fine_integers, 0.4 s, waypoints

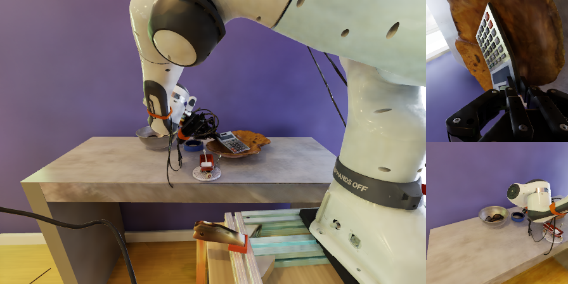R 557 221 72, 23 -77 -59, 28 63 -72, 14. Camera -288 311 387, 92 -8 -37, -9 -100 0
55706,22076,7155,2256,25301,-11966,1388

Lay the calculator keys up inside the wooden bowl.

55708,22060,7251,2150,25275,-11931,2838
